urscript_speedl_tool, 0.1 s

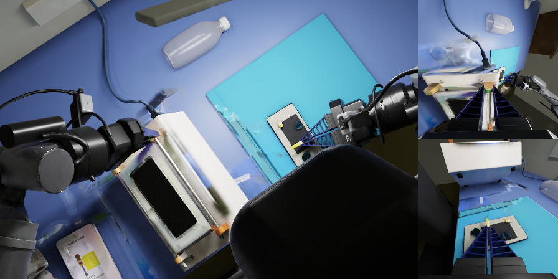R 206 1121 167, -86 40 -31, -33 0 94, 7. L -110 986 157, 54 78 33, 63 -63 45, 20. Camera 1162, 0 99 15, 100 0 0

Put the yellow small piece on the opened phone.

speedl(in_tool([-0.052, 0.015, -0.015, -0.01, -0.03, 0.00]), a=5) # right
rq_move(255) # right
speedl(in_tool([0.000, 0.000, 0.000, 0.00, 0.00, 0.00]), a=5) # left
rq_move(255) # left
